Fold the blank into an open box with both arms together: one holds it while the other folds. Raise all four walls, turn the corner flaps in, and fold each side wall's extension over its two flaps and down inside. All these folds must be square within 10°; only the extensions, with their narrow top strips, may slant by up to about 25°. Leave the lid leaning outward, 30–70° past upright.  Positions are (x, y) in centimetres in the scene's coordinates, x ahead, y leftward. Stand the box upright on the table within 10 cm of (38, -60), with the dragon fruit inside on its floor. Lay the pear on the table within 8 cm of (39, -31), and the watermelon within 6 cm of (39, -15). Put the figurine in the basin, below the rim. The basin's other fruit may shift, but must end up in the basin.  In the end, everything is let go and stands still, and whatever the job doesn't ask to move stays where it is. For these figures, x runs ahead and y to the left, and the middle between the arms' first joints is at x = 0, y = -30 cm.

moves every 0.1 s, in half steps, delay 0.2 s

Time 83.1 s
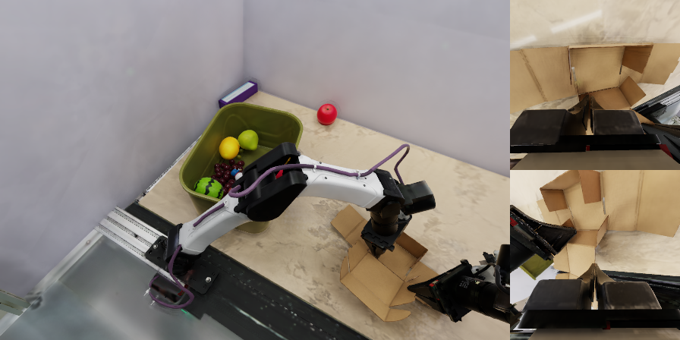C551 R588661295483585550543552426001 L582676322537593496566471431000

L484384537500500488514
L466398561499498487509
L444436567499498489507
L438466577497496490511
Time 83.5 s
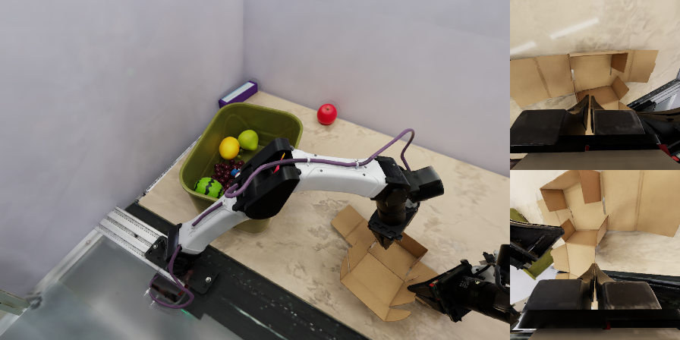C551 R588661295483585550543552426001 L584665324542590497564468430005

L444484571498500488513
L452488562497502486510
L459492565498502480523
L463494567498502476523
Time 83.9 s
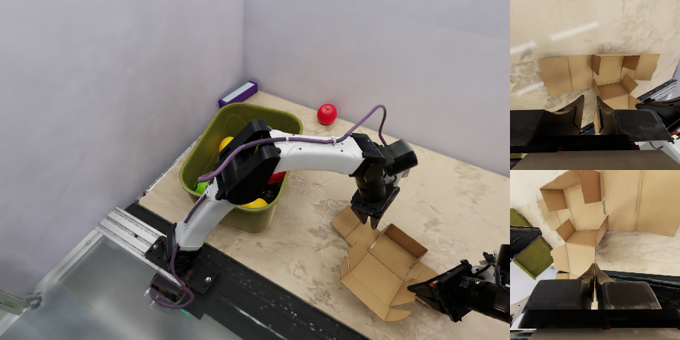C551 R588661295483585550543552426001 L574662336544590497566466433020

L463498565498502473517
L467510563498502473518
L474516556499504475516
L484514541500504477511
